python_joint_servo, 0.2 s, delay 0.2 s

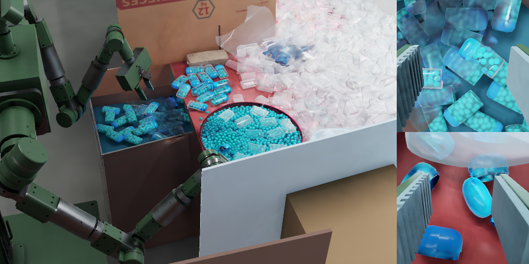R joints 139 -75 -92 -87 28 100 -15, 638 -325 63, 56 22 -80, 38 -93 1, 35. L joints -103 -112 115 -132 27 132 33, 416 266 18, 33 -6 -94, -61 -77 -16, 49. Camera 173 -1547 1461, 17 72 -67, 97 -24 0
right.servo_j([2.424, -1.314, -1.608, -1.520, 0.489, 1.745, -0.257])
right.gripper.move(0.035)
left.servo_j([-1.802, -1.958, 2.009, -2.299, 0.465, 2.295, 0.579])
left.gripper.move(0.049)

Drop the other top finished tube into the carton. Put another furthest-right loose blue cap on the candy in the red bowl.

right.servo_j([2.484, -1.251, -1.589, -1.363, 0.696, 1.768, -0.559])
left.gripper.move(0.048)
